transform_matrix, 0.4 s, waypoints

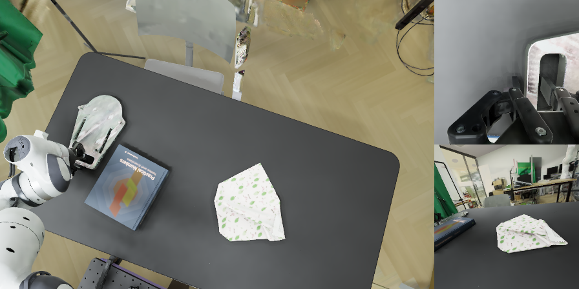R 428 501 14, 0 0 -100, 100 4 0, 35. Camera 519 -4 1066, 17 7 -98, 41 -91 0
matrix: -0.043 0.999 0.001 0.428 0.999 0.043 0.001 0.501 0.001 0.001 -1.000 0.014; gripper: 0.035

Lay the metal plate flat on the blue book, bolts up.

matrix: -0.045 0.999 -0.001 0.429 0.999 0.045 0.001 0.501 0.001 0.000 -1.000 0.014; gripper: 0.000
